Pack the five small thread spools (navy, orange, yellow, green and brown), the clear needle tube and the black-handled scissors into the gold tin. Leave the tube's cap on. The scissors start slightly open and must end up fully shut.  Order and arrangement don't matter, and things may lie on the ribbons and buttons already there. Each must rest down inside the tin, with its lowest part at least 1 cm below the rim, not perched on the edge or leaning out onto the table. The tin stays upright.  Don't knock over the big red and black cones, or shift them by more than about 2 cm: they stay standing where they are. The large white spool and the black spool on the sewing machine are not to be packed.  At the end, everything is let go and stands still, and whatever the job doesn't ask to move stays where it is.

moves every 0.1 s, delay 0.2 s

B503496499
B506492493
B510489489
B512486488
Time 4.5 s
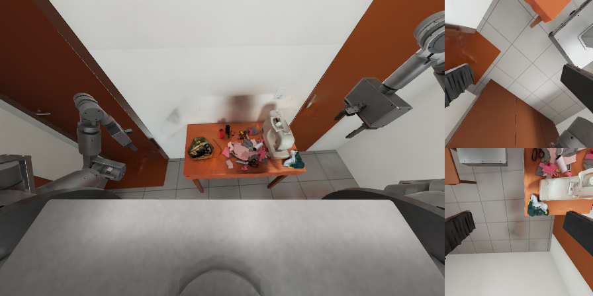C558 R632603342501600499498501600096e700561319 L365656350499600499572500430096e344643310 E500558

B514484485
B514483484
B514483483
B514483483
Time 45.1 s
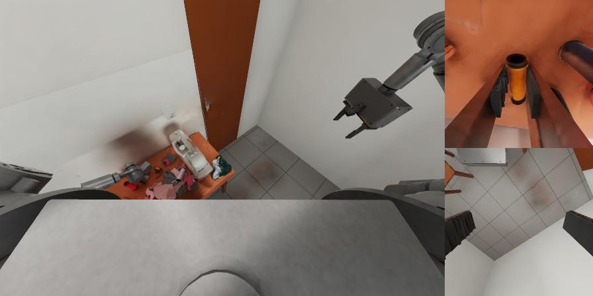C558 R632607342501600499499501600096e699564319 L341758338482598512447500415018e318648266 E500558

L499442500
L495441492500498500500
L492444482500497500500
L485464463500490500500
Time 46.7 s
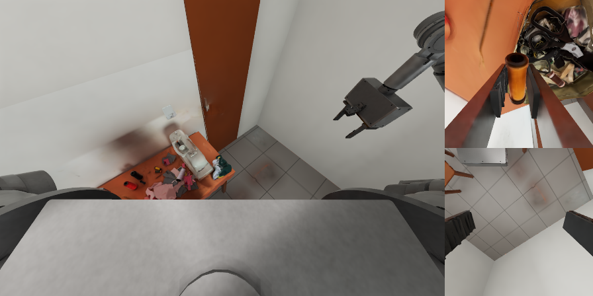C558 R632607342501600499499501600096e699564319 L314732267480598496521500402018e300611211 E500558

L477513441500482500500
L479512447499484500500
L482510454499487500500
L488507467499490501500e517498479
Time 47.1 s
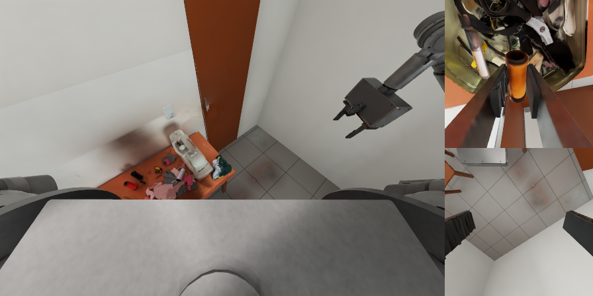C558 R632607342501600499499501600096e699564319 L304738243482598491544500410018e307605196 E500558

L492505478500493501500e516502483
L497503490500497500500
L499500496
hold
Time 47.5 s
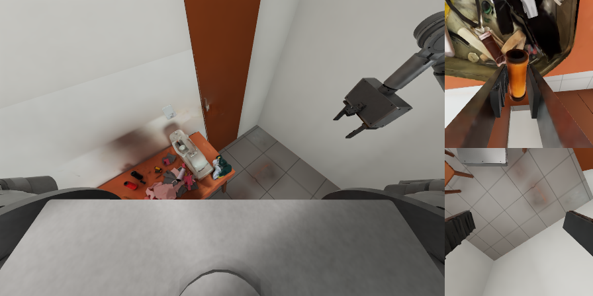C558 R632607342501600499499501600096e699564319 L301740233482598489554500416018e312604190 E500558

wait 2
L499512500
L499524500
L500528501
L501529501e512525503
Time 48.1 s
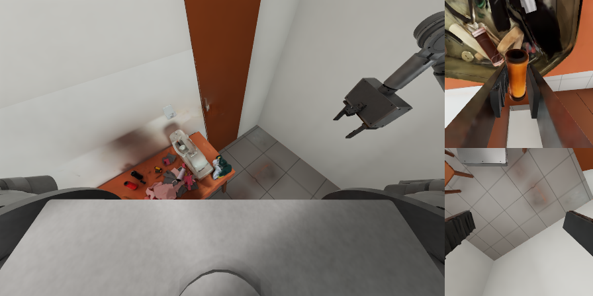C558 R632607342501600499499501600096e699564319 L300745233482598488553500415018e313608190 E500558

L501523501e511520502
L501517502
L500512501
L500510501
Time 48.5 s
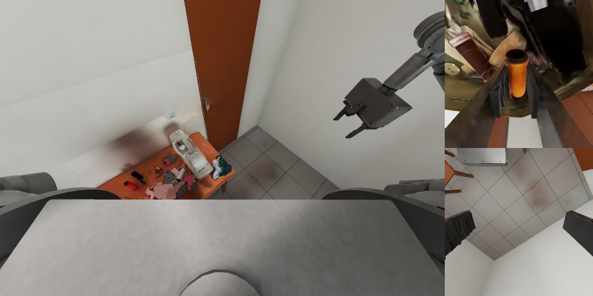C558 R632607342501600499499501600096e699564319 L300755233482598488553500415018e316616192 E500558

L501506500501500500514
L501502500501500500508
hold
hold
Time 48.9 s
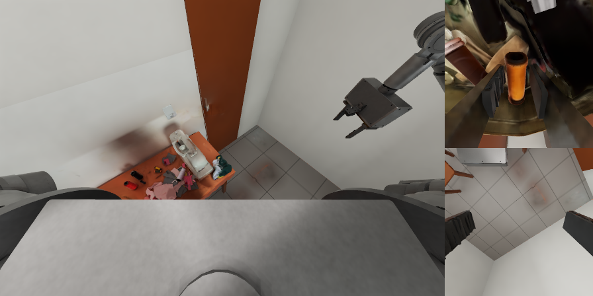C558 R632607342501600499499501600096e699564319 L301758233482598489553500415028e317618193 E500558

hold
hold
L500484501
L501469502
L509461514500496499540
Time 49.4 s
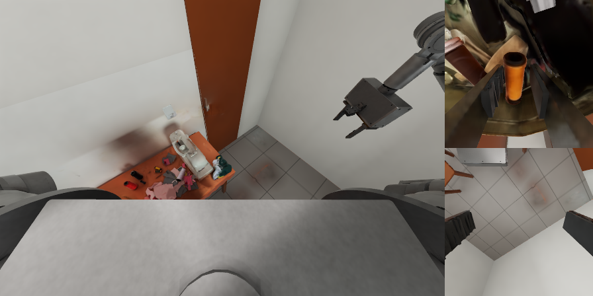C558 R632607342501600499499501600096e699564319 L301755234482598489553500415027e317616192 E500558

L518457527501493498540
L526473541502490498526
L532491549502487498509
L535498556503486498500e512544521
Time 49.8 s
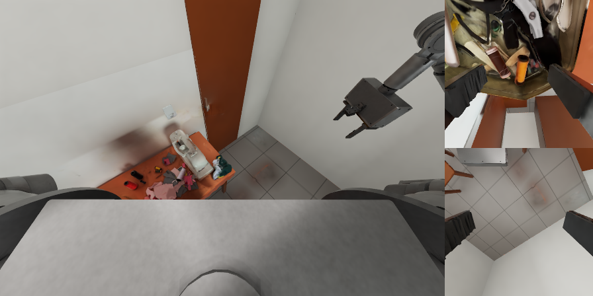C558 R632607342501600499499501600096e699564319 L308740243485598488562500422073e315614193 E500558

L535499556503487498500e514546525
L536500556503487497500
L535500556503487497500
L534501557503486498500
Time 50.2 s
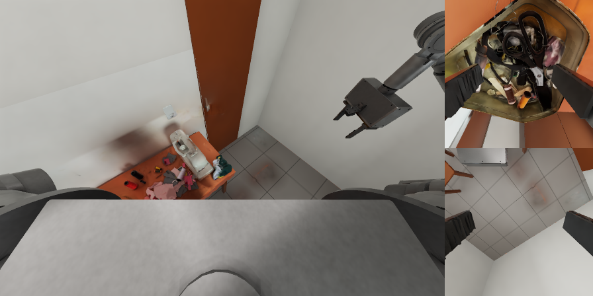C558 R632607342501600499499501600096e699564319 L322740266491599489577500436075e319630203 E500558

L534501558503486498500
L533502559503487498500
L531502559503487499500
L530503559503486499500
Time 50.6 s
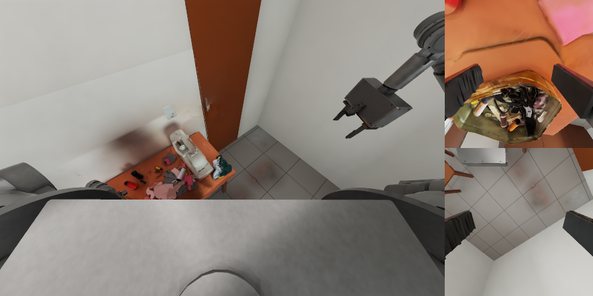C558 R632607342501600499499501600096e699564319 L336740290495599491589500454075e327647220 E500558

L529503559504486498500
L527504560504487499500
L526505560503487499500
L525505561503487499500
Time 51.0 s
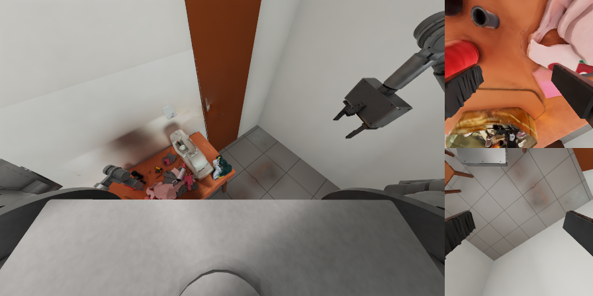C558 R632607342501600499499501600096e699564319 L347742315498600494596500473075e339660240 E500558

L524505561503487499500
L521504554503488499500
L517504547503490499500
L512503533502493500500
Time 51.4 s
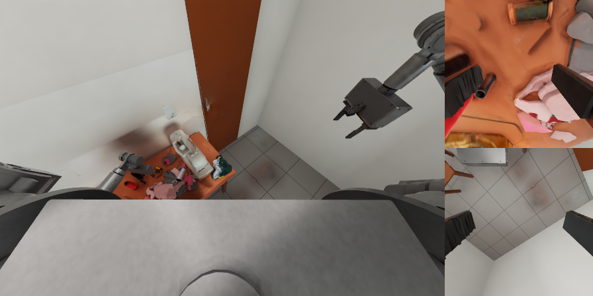C558 R632607342501600499499501600096e699564319 L357745339500600498600500493075e350666259 E500558

L509501523501495500500
L505500511
L501500503
hold
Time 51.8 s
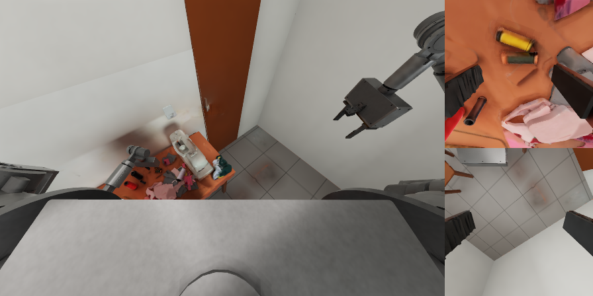C558 R632607342501600499499501600096e699564319 L361746350500600500600500501075e355667269 E500558

hold
L501510500500501500500
L502521500500502501500
L502524500
L501525500
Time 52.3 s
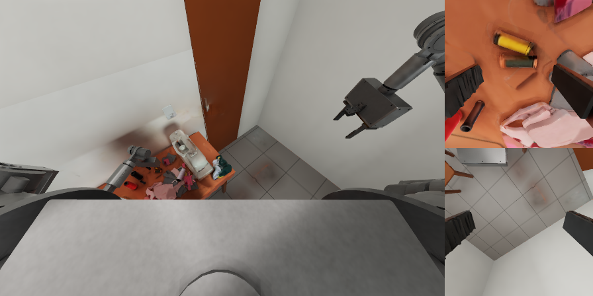C558 R632607342501600499499501600096e699564319 L361752349500600500600500499075e356667269 E500558

L500519500
L500513500
L500510500
L500508500
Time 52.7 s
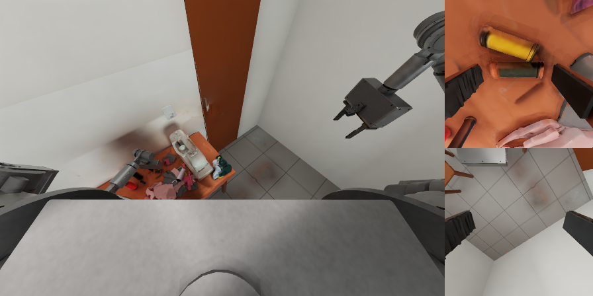C558 R632607342501600499499501600096e699564319 L361759349500600500600500499075e358667270 E500558

L501505500500500500494
L501502500500500500494
L500500500500500500488
L500499501500500500488
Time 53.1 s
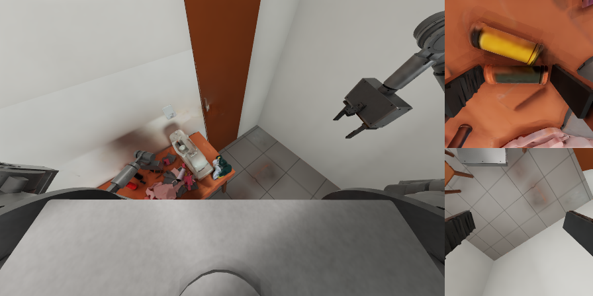C558 R632607342501600499499501600096e699564319 L361761349500600500600500499071e358667271 E500558

L500500501500500500488
L500500500500501500488
L500499500500501500488
L500500500500500500494
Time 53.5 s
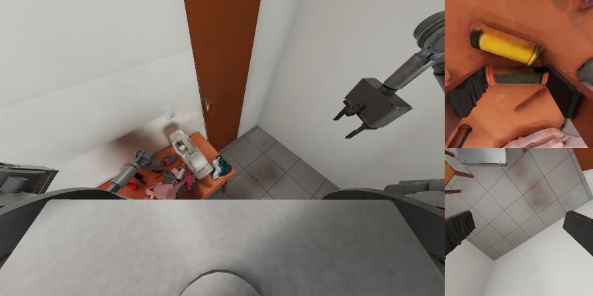C558 R632607342501600499499501600096e699564319 L361761350500600500600500499057e358667271 E500558

L500500500500500500494
L500500500500500500494
L500500500500500500504
L500483500
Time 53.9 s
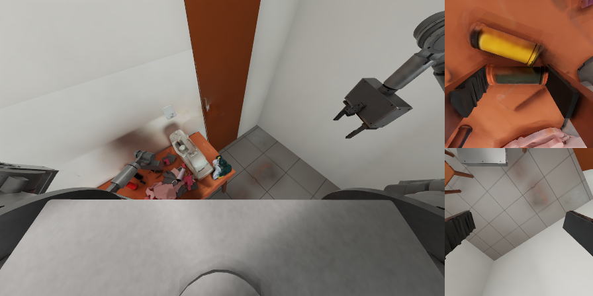C558 R632607342501600499499501600096e699564319 L361761349500600500600500499057e358667271 E500558

L500467500
L496456489500499500500
L492448477500498500500
L486466459501494500500
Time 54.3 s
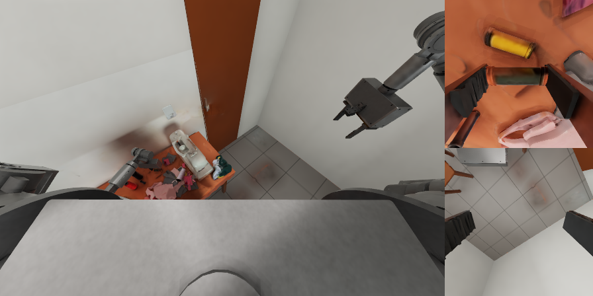C558 R632607342501600499499501600096e699564319 L361748348500600500600500499057e356667266 E500558

L481486445501491500500
L479496437499491500500
L478500436499492500500
L476501437500492500500
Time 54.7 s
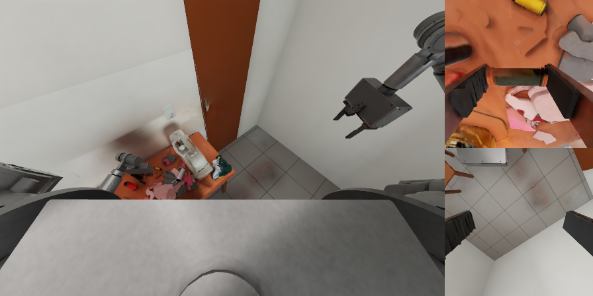C558 R632607342501600499499501600096e699564319 L353739327500600500599500510057e351665246 E500558

L474502438500492500500
L471502439499492500500
L469501439499491500500
L468501441499490500500
